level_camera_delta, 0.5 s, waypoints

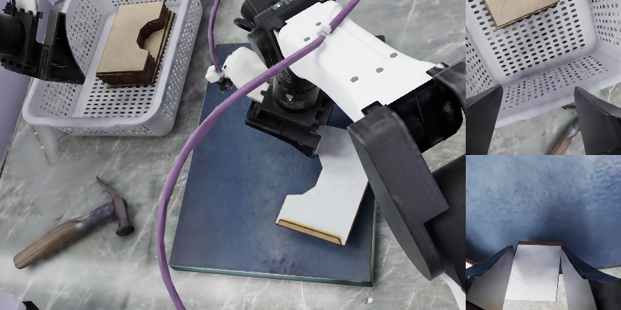R -81 646 376, -28 96 8, 40 4 92, 50. L -457 552 509, 34 86 38, 86 -11 -50, 76. Camera 717, -26 84 47, 95 30 0

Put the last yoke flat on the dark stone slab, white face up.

R465500530503517498458 L500500430504520494499
